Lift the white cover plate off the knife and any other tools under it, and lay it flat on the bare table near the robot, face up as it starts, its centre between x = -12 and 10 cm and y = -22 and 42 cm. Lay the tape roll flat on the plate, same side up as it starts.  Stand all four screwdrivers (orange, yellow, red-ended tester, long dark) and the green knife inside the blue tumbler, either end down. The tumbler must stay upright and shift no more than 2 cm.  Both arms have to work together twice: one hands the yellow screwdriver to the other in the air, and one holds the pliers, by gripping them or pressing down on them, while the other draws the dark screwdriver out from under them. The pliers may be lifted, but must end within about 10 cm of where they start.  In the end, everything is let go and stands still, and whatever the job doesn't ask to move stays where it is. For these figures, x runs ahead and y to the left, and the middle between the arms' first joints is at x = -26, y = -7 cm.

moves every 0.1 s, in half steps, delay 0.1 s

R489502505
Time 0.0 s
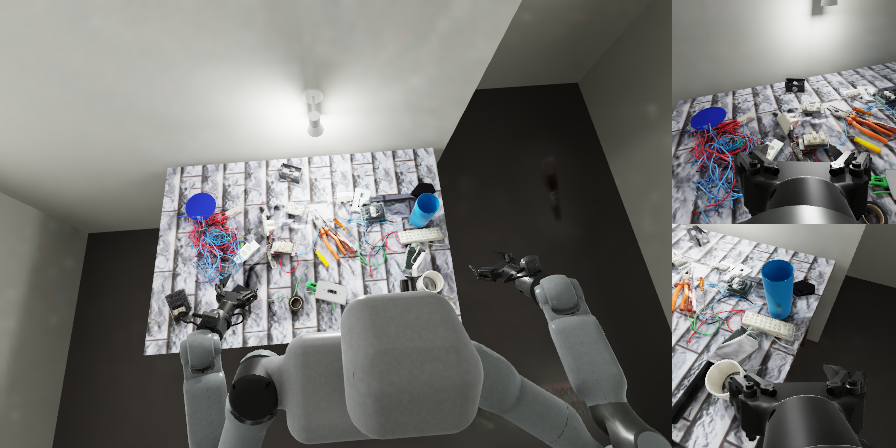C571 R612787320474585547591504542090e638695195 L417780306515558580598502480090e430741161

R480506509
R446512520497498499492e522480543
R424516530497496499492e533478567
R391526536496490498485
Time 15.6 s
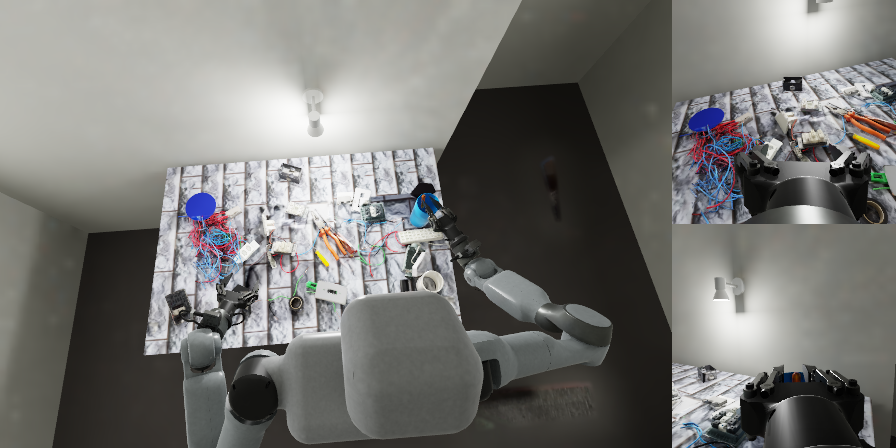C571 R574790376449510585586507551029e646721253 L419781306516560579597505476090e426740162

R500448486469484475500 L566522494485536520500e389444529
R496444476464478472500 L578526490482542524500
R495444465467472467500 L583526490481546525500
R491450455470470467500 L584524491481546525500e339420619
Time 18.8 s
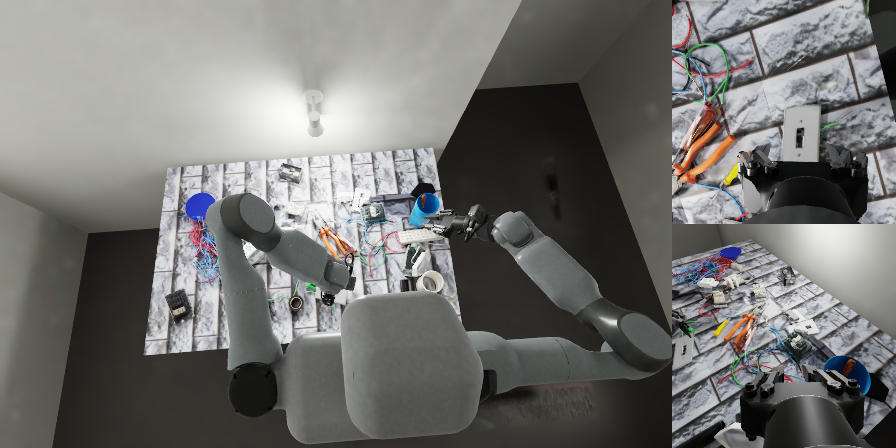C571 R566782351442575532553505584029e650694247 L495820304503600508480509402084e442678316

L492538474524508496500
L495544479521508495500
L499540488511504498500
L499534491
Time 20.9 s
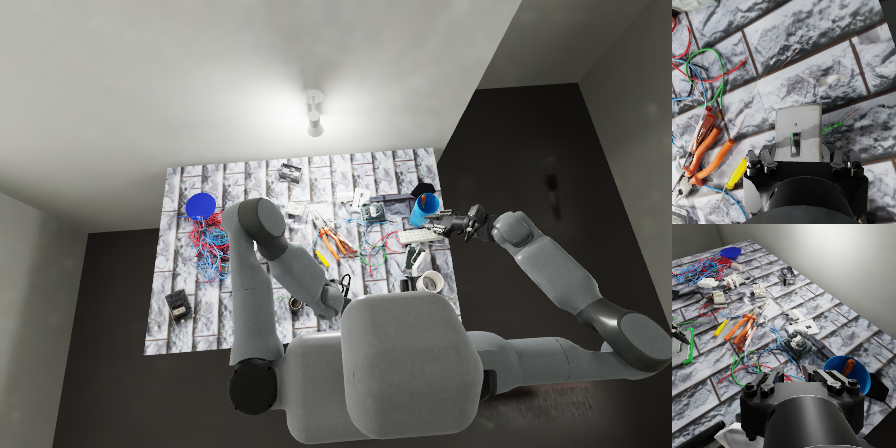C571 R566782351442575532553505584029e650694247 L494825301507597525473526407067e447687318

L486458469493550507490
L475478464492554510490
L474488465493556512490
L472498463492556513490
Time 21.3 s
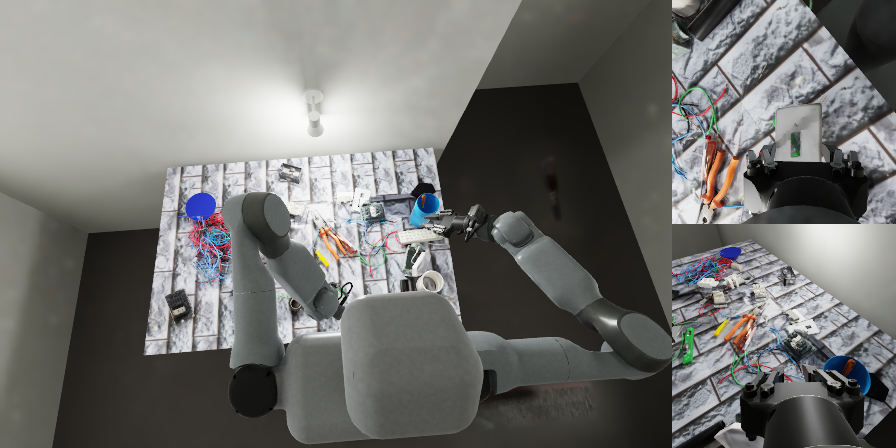C571 R566782351442575532553505584029e650694247 L492818292510598516436519425067e452674316

L475500464492554510490
L476502465492554510490e486502500
L477502463491554511490e487506502
L480506463492554510490
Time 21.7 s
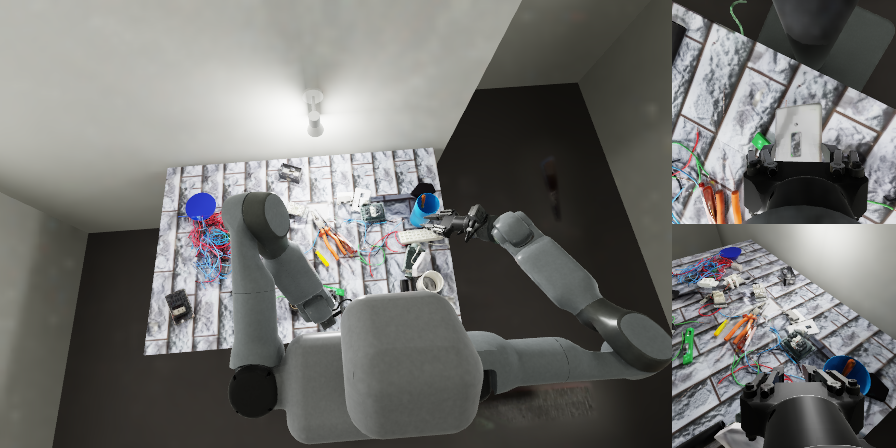C571 R566782351442575532553505584029e650694247 L489819283507600507410509457067e452674316

L480510460491554508490
L479528461491548508490e492542510
L480544467494540509490e487562513
L488552482496520505490
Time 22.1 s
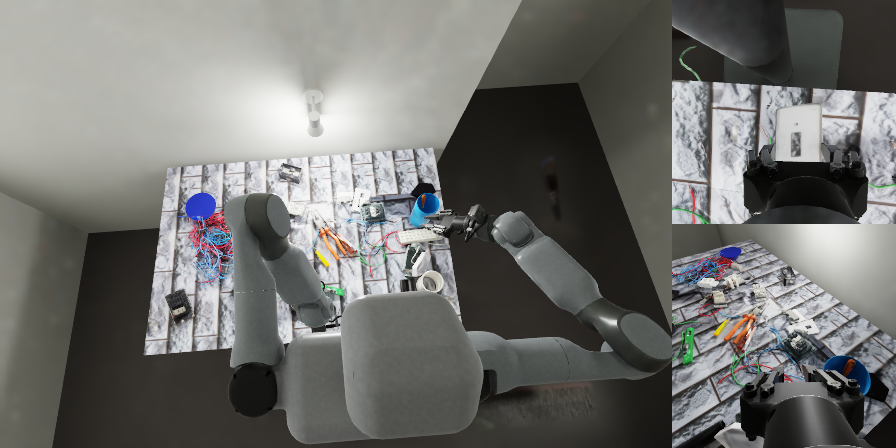C571 R566782351442575532553505584029e650694247 L485824274502600500400502491067e451680317

L494552495
L497538502e465554502
L497526502e450548501
L500518500
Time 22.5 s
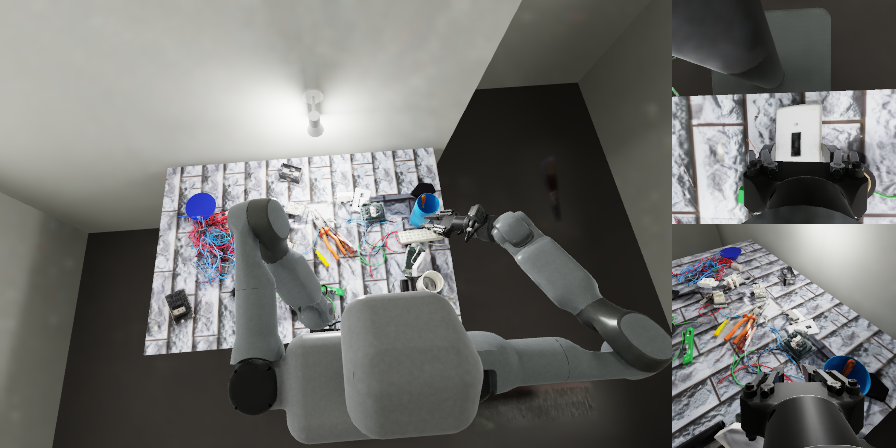C571 R566782351442575532553505584029e650694247 L484832273501600499400501494067e449690319

L503516501
L499508503500500500516e473520496
L499502503500500500516e473514496
L500500500500498500513
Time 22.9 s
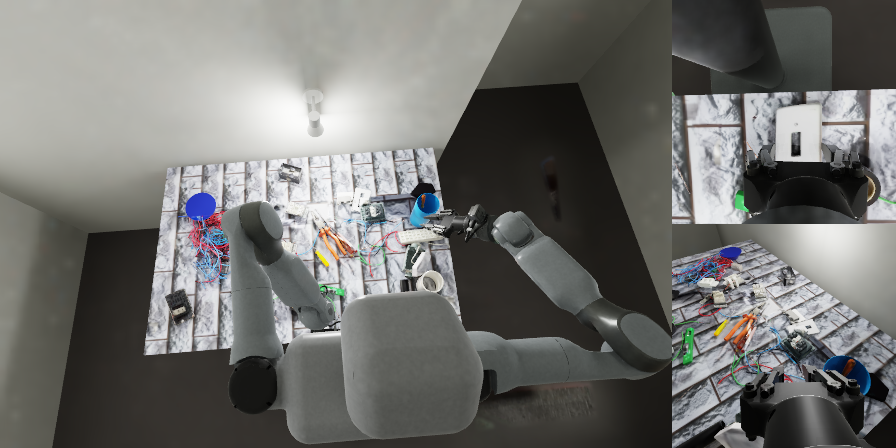C571 R566782351442575532553505584029e650694247 L484835274501600499400501494073e444695318

hold
hold
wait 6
L501488502
L501476502
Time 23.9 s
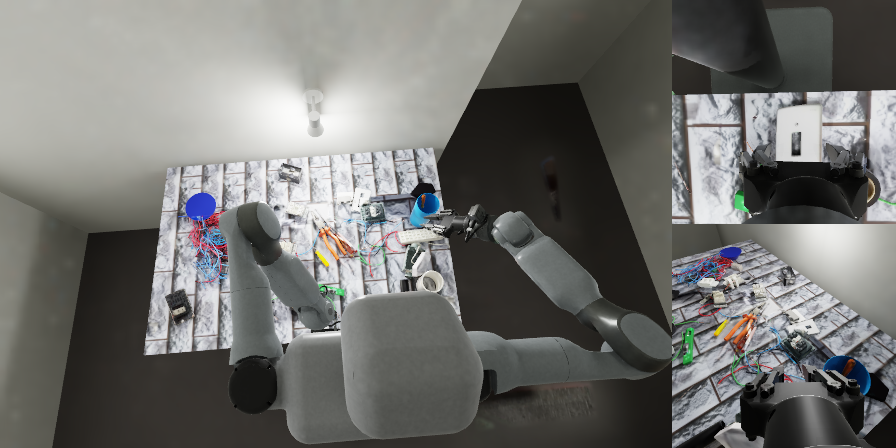C571 R566782351442575532553505584029e650694247 L484834274501600499400501493081e442695318

L495448503e441468487
L488426503e417452477
L455438526
L419458548
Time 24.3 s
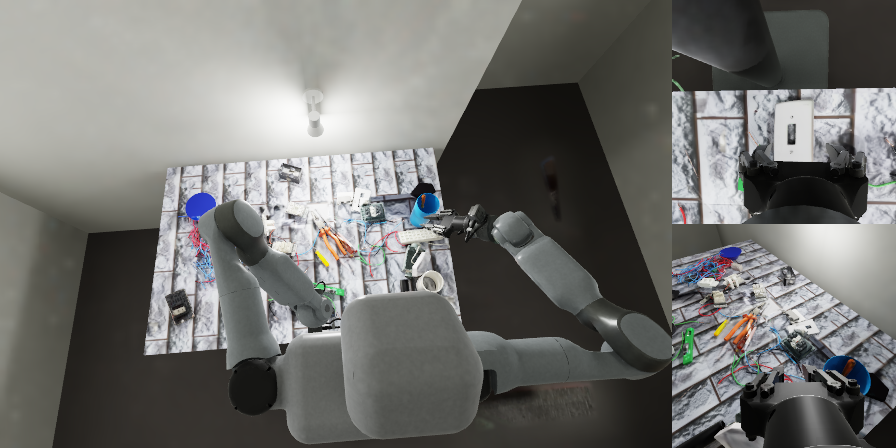C571 R566782351442575532553505584029e650694247 L481822276502600499400502494081e429686314

L402484555501498502495e412432449
L413498547501498502495e428456455
L441504531
L461502524
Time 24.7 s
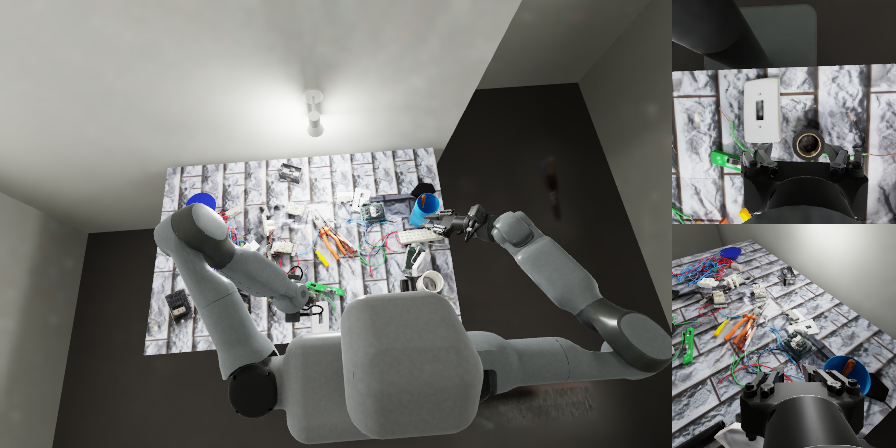C571 R566782351442575532553505584029e650694247 L466820285502600499400502493078e417675307

L482502510
L491502504
hold
hold
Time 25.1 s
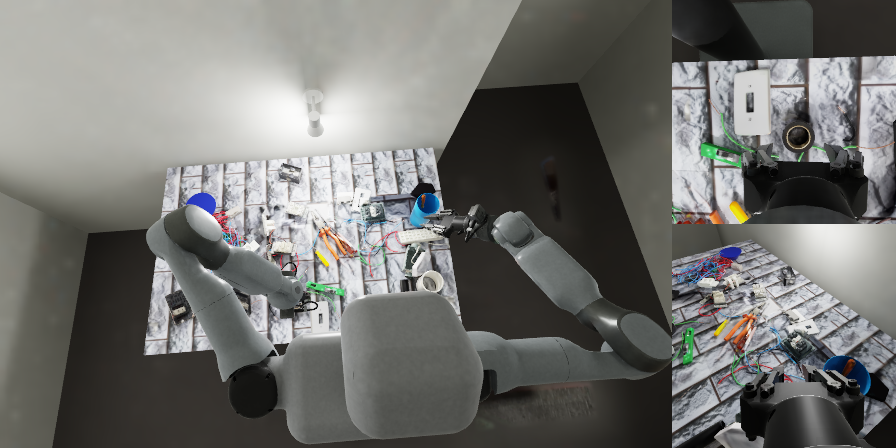C571 R566782351442575532553505584029e650694247 L463821287501600500400501493077e415674305

L499510498
L499520498
L498540497
L498552497
L498544497
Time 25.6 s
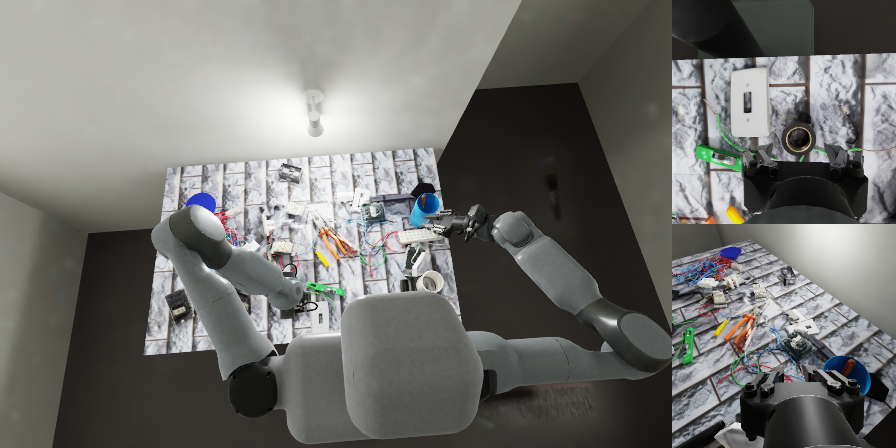C571 R566782351442575532553505584029e650694247 L463826287502600500400501493077e415678306

L499532498
L500524500
L501522497
L502512499500500500463
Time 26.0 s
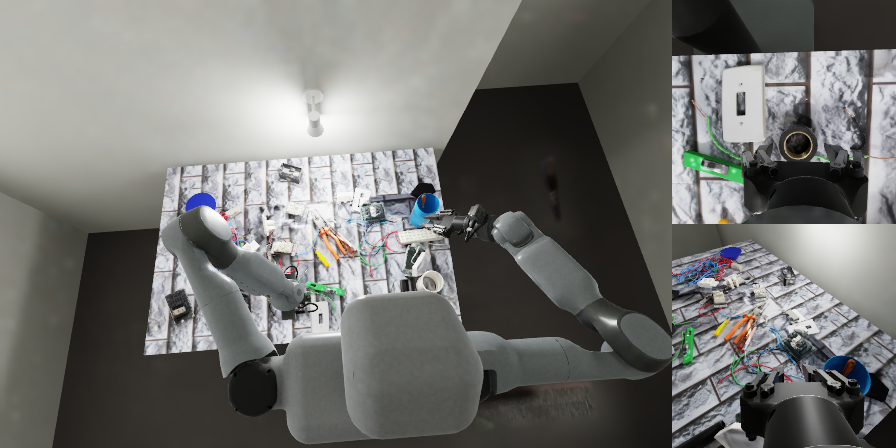C571 R566782351442575532553505584029e650694247 L462832287501600500400501493077e417684309

L502504499500500500463
L502502499500502500473
L502502499499502498483
L502500499499500498483
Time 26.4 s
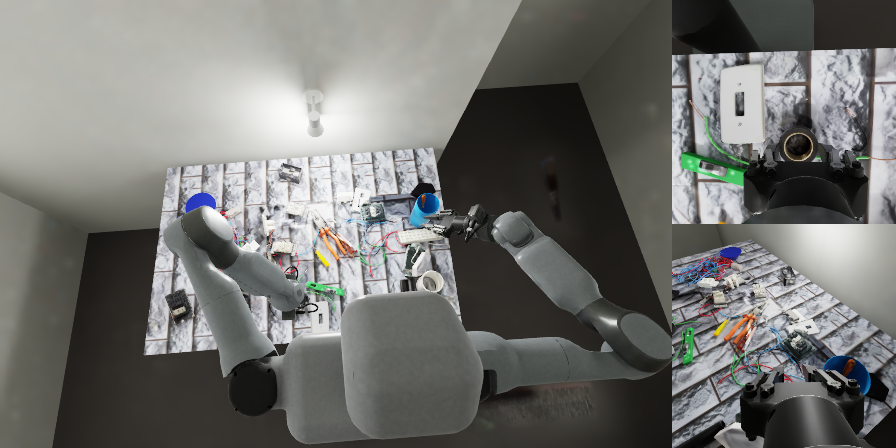C571 R566782351442575532553505584029e650694247 L462833287501600500400501493058e417685309

L502500499500500500483
L501502497
L501502497
hold
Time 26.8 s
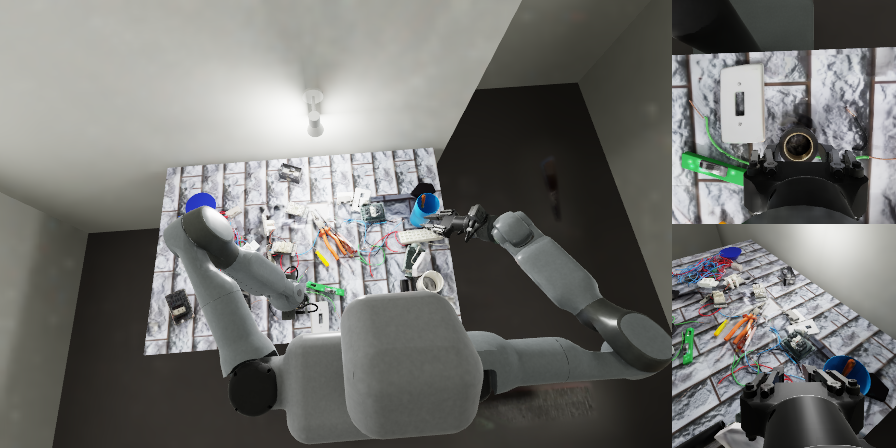C571 R566782351442575532553505584029e650694247 L462833287501600500400501493058e417685309

hold
L501488497
L501478497
L510450493
L521428488
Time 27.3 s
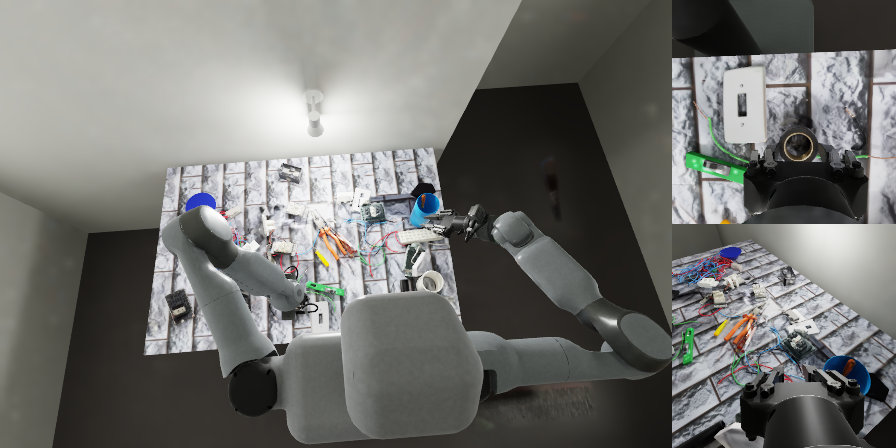C571 R566782351442575532553505584029e650694247 L462830286501600499400501493058e417683309

L566438465
L597460444
L605494431
L594518439e546600532
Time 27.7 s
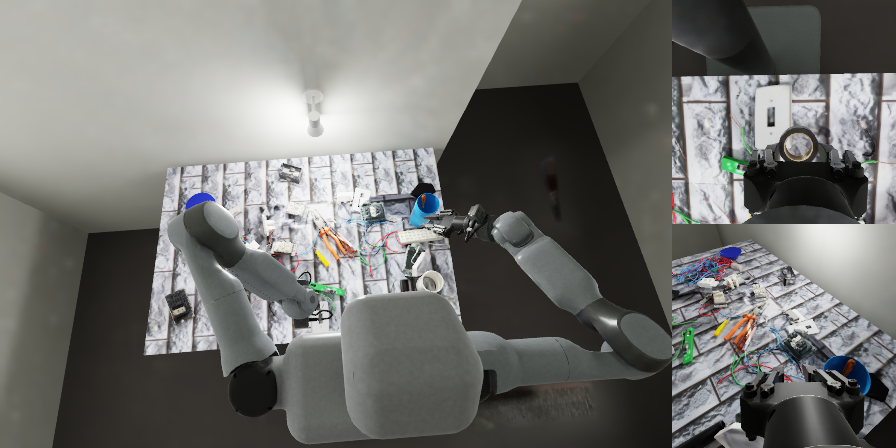C571 R566782351442575532553505584029e650694247 L475820279501600500400501492058e422682311

L555538463e512596514
L523548487
L499538503
L497526502e483534492
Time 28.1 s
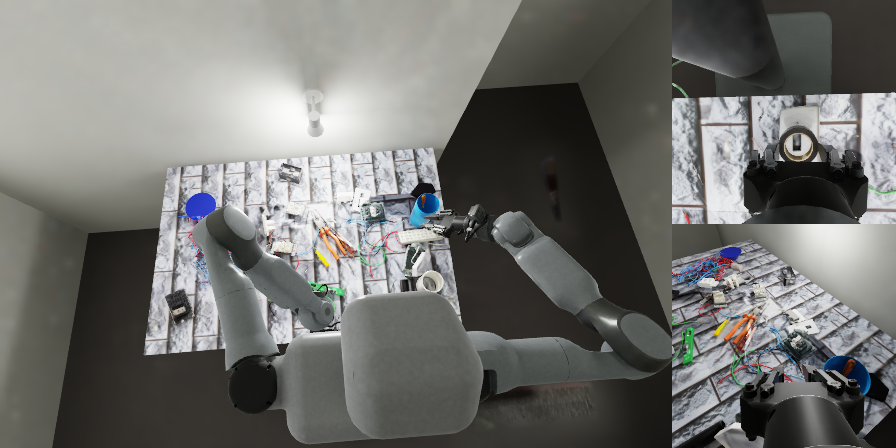C571 R566782351442575532553505584029e650694247 L485828273501600499400501493058e427698314

L499518503e479532490
L500518500
L501510502500498500517
L501502502500500500517
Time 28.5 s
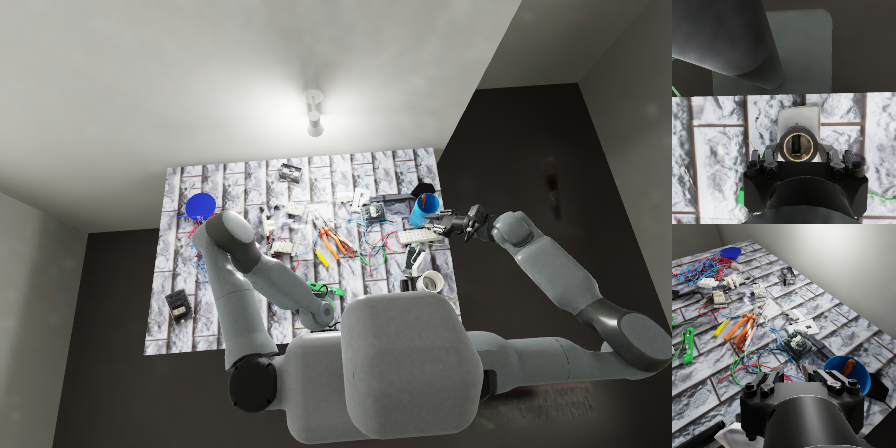C571 R566782351442575532553505584029e650694247 L484832273501600499400501493059e425703313

L501498502500500500514
hold
hold
hold
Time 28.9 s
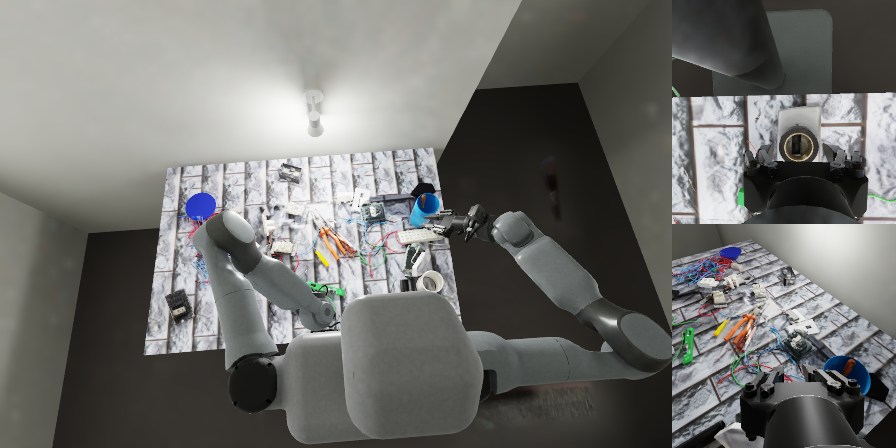C571 R566782351442575532553505584029e650694247 L485832273501600499400501493073e425703313

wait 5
R492504491 L500488500
R483510485501496502500 L500476500
R462526465499490503500 L497448507500498500500
R449538450498488501500 L495424511500496500500e449448479
R421552430499484503505 L478428553501482497500e412438453
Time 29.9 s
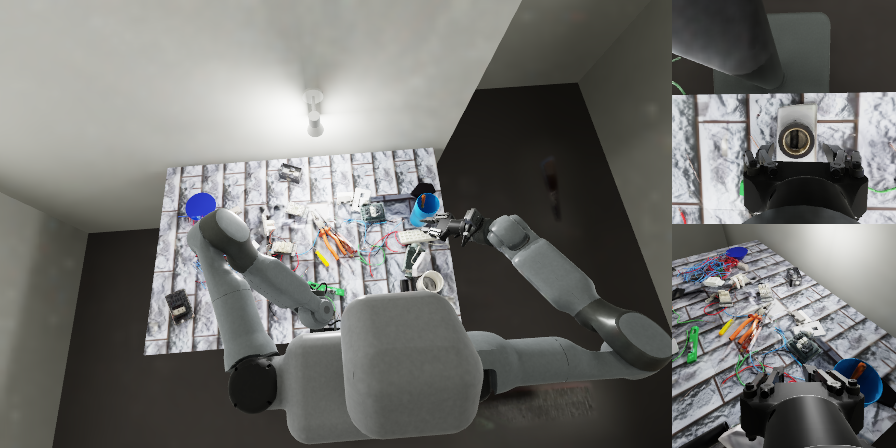C571 R560786346440574530549505587029e650696248 L483822274500600499400500491073e419696310

R409560419499480503505 L463442591501466497500
R400566411498480504506 L448462623504456499500
R397562413498480504500 L445476632504456499500
R395564410498482504500 L440484633503456501500
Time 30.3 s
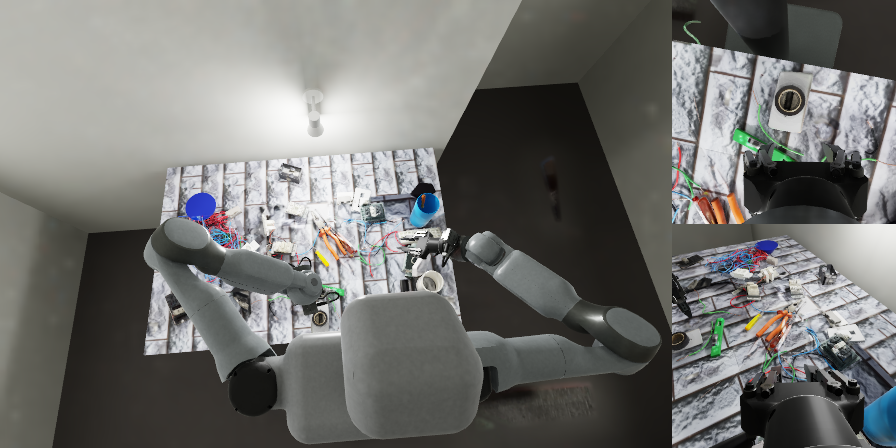C571 R545796332437574523539504592035e649702250 L476814292502600498405501469073e404686301

R396564411498484504500 L441484634503454501500
R396568408498488504500 L449486617503460501500
R397568413498490504500 L457488600503468501500
R398568410496492505500 L470492566503480501500
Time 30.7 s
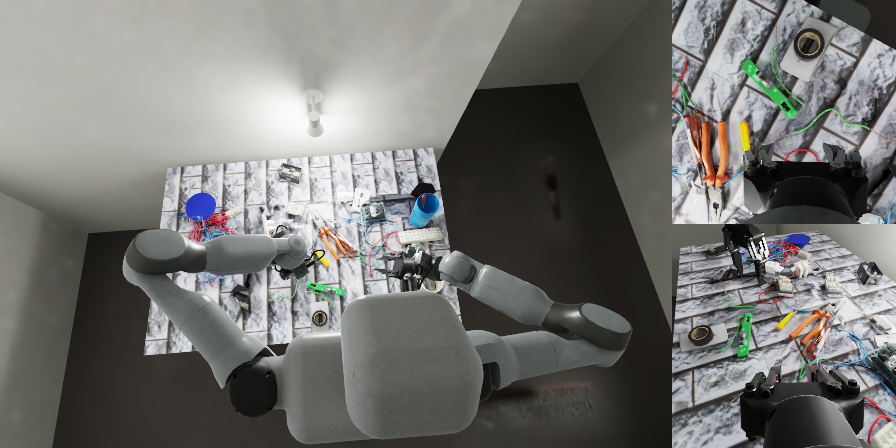C571 R526809317435573518530503595036e647716254 L466811316502600499418501443073e396683293

R399568412496496505500e467588520 L479494543503486501500
R413560422e468576517 L490498517500494500500
R425548433 L496500508
R449532460
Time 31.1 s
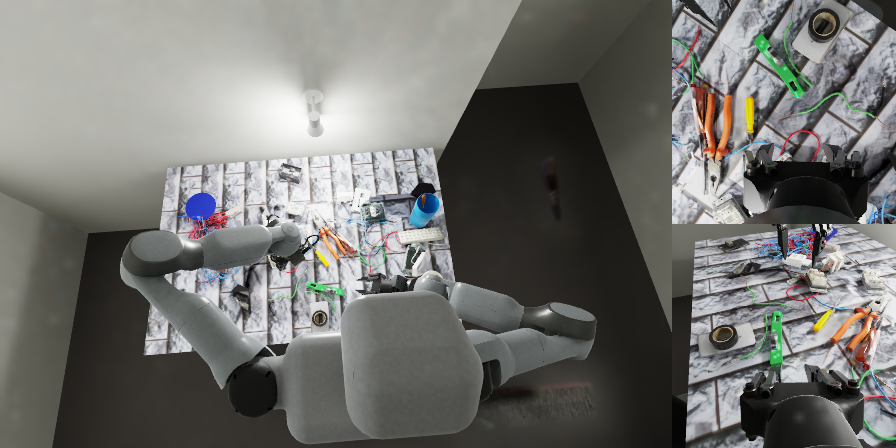C571 R507823301433573516527504596036e641733257 L462810324502600500423501436073e395683292

R466524468
R487512487
R497506492
R502502499
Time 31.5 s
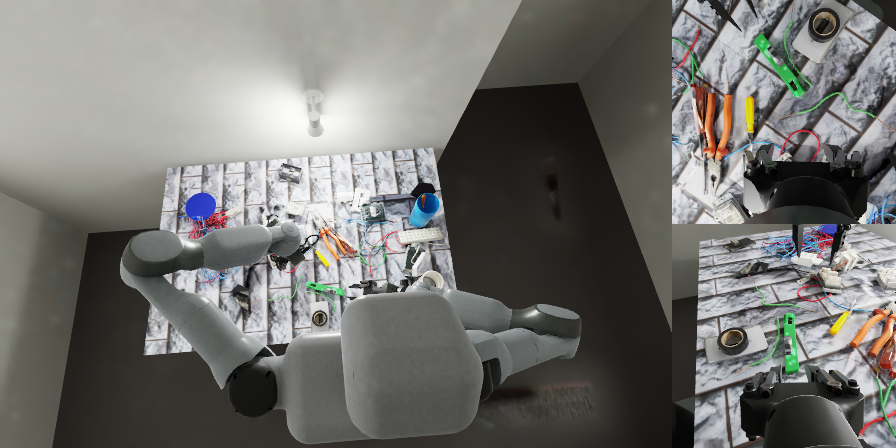C571 R503826297432572515527505596036e638738257 L462810324502600500423501436073e395683292

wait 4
R493512500
R487522502
R475532502
R469536504
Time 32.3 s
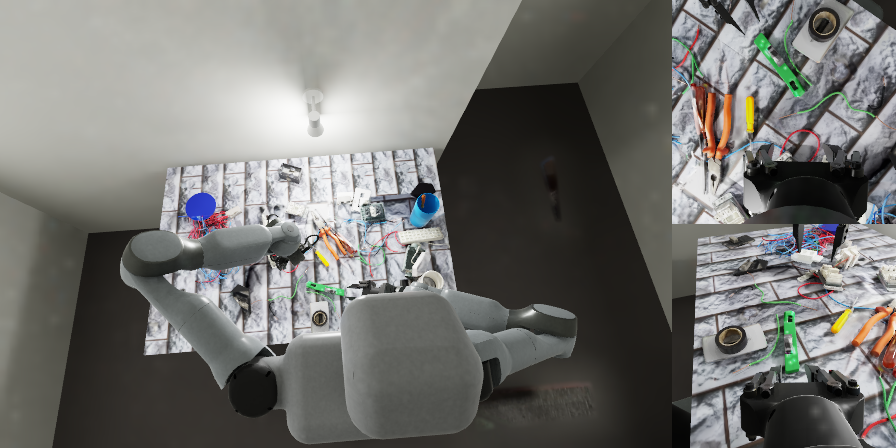C571 R501829297433572515527505596036e637741258 L462810324502600500423501436073e395683292

R472528505
R476520507
R481514508
R482514505
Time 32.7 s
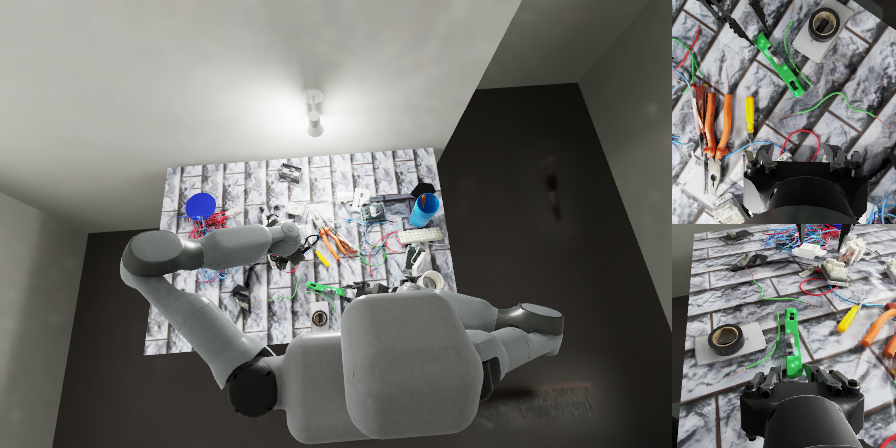C571 R496834298433572515527506596036e632747259 L462810324502600500423501436073e395683292

R489508505500500500464e491504516
R495502503500500500464e497498514
R498498504502500499476
R499498503500500500478
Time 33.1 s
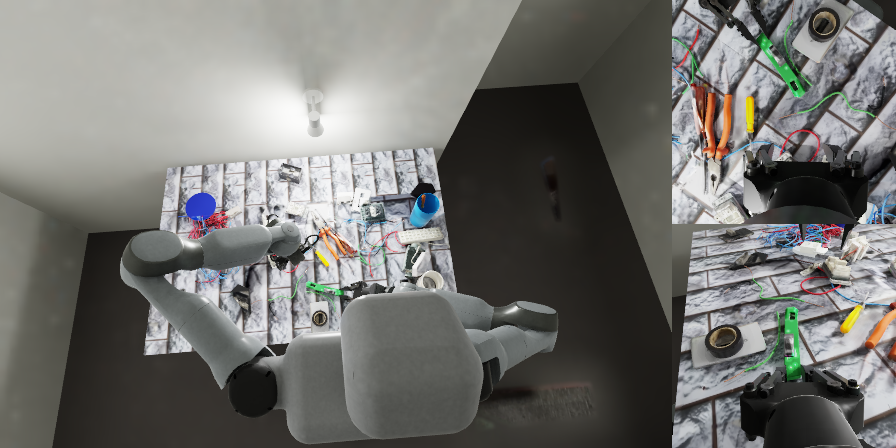C571 R495836298433573515527505596022e631748261 L462810324502600500423501436073e395683292

R498498501501500502478
R498498501501500502478
hold
hold
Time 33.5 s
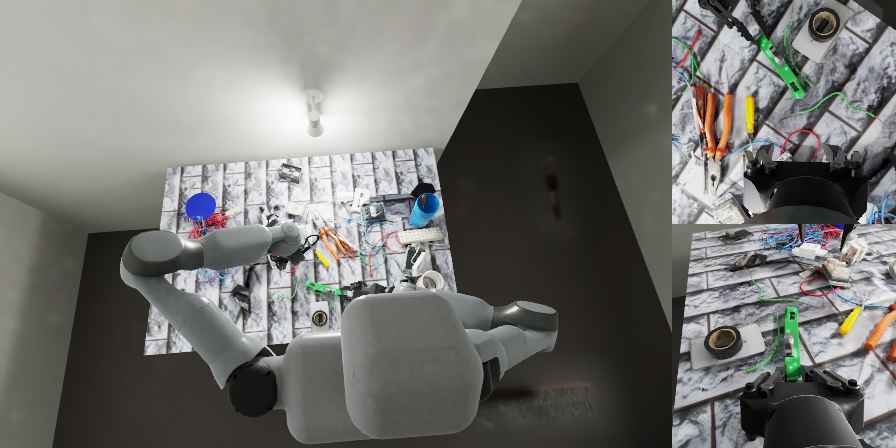C571 R495835298433572515527505596022e631748261 L462810324502600500423501436073e395683292

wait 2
R503488501
R501478502
R499446503
R503422508500500500490
R526402528503496493490
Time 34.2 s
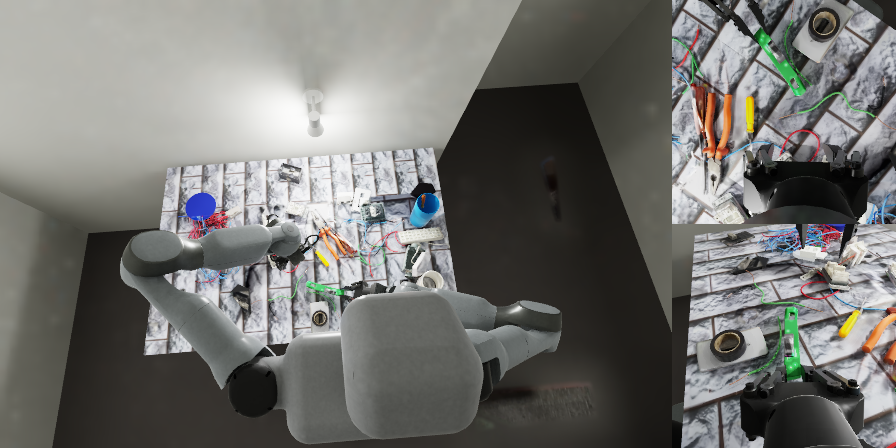C571 R495830298433573514527506596022e633745261 L462810324502600500423501436073e395683292

R552396547503492486490e535420537
R573402571504488481490e533408545
R590416582505486475490
R592420589506488474490
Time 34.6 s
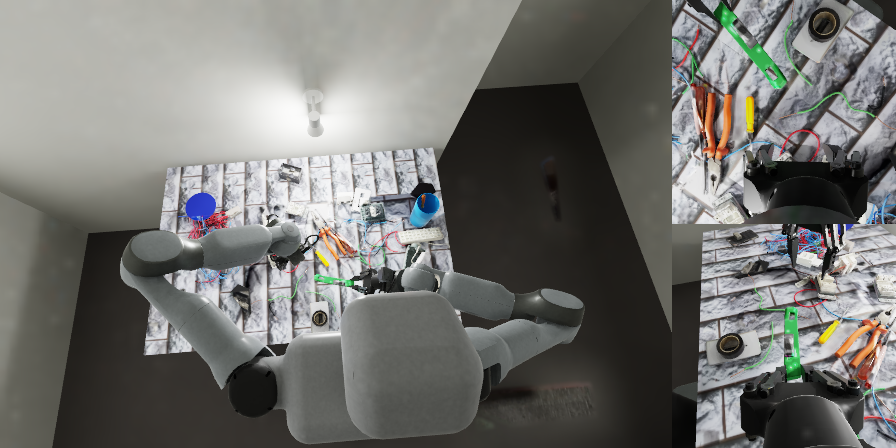C571 R509811306443582507519504598022e639729269 L462810324502600500423501436073e395683292

R591416591506488474490
R597418593506486469490e504330570
R609410603505484465490e492318563
R622398615507482461490e483314553
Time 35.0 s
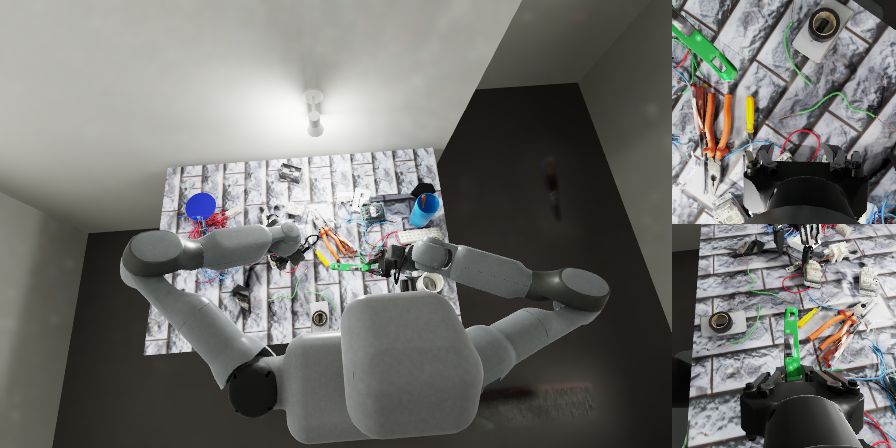C571 R520802315453588504512502599022e640711277 L462810324502600500423501436073e395683292

R633386627507482457490e476320543
R637376634508480456490e469334536
R636374639510480454490e461350531
R618382630510482457490e454372529
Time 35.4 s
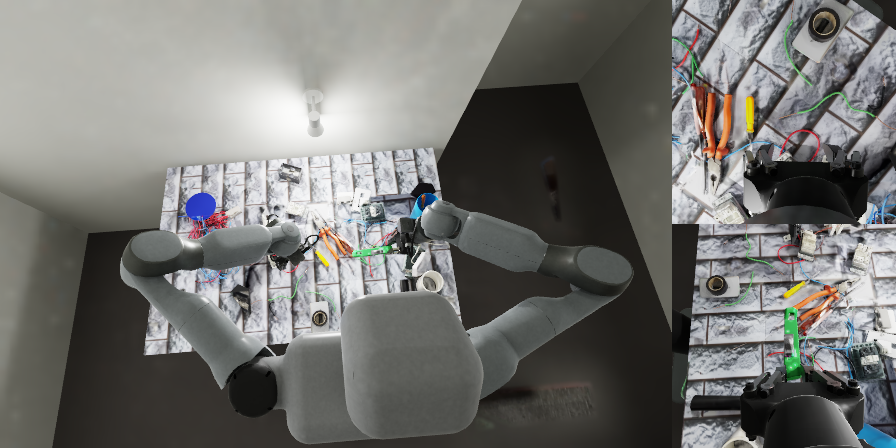C571 R541788330474597499499501600022e637687285 L462810324502600500423501436073e395683292

R593400611510484464490
R580420588508482466490
R579424587508480463490
R569428584512476460490e425402525
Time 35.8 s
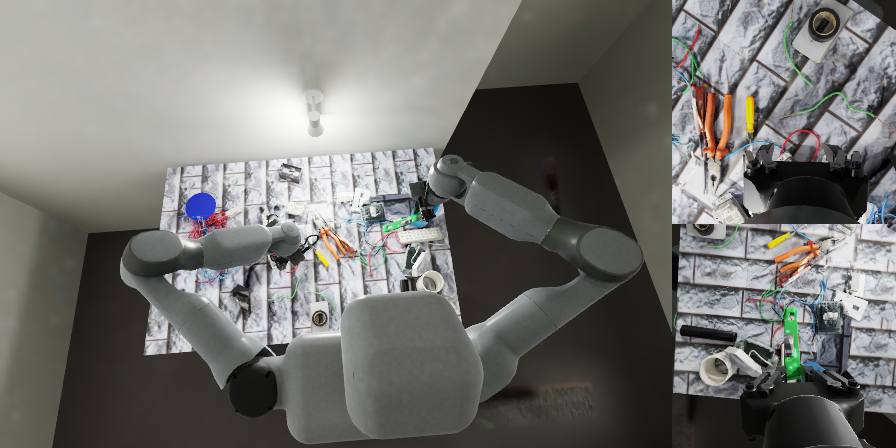C571 R561771350500600502486498599022e627667290 L462810324502600500423501436073e395683292

R565432581514472457490e417400520
R555442569517468454490
R542454558520466455490
R530470540520466458490e435438503
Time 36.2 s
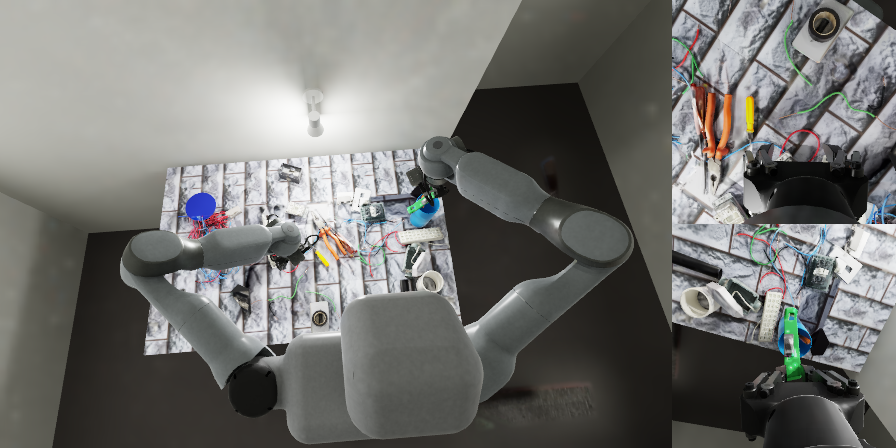C571 R575760366528595516465495594022e614652293 L462810324502600500423501436073e395683292

R524476532519464460490e434440499
R522494521515470465490
R517514515511476470490
R508528504506488484490
